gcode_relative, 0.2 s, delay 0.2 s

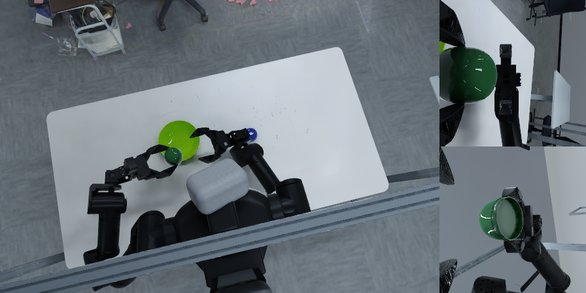R 298 56 297, -12 85 52, -99 -16 4, 92. L 285 141 281, 19 -91 -37, -98 -20 0, 73. Camera 53 -3 1477, 19 -4 -98, -23 -97 0

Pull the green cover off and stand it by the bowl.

T1 G91 G1 X-0.6 Y1.6 Z0.5
T2 G91 G1 X0.3 Y-0.4 Z0.3 A0.0 B0.0 C0.0 S44.6
